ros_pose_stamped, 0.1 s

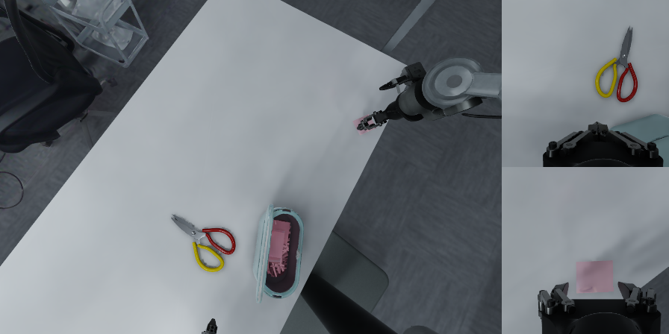R 325 -515 32, 11 -6 -99, -47 -88 0, 77. L 357 163 178, 15 -23 -96, 31 -91 27, 0. Camera 436 -37 762, 12 -18 -98, -77 -63 2
right_pose: {position: {x: 0.3246, y: -0.5154, z: 0.0325}, orientation: {x: 0.969, y: -0.239, z: 0.063, w: 0.017}}
right_gripper: {position: 0.0775}
left_pose: {position: {x: 0.3573, y: 0.1629, z: 0.1784}, orientation: {x: 0.977, y: 0.164, z: 0.054, w: 0.127}}
left_gripper: {position: 0.0000}

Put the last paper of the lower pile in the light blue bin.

right_pose: {position: {x: 0.3241, y: -0.5175, z: 0.0317}, orientation: {x: 0.969, y: -0.239, z: 0.063, w: 0.018}}
right_gripper: {position: 0.0781}
left_pose: {position: {x: 0.3571, y: 0.1630, z: 0.1782}, orientation: {x: 0.977, y: 0.164, z: 0.055, w: 0.127}}
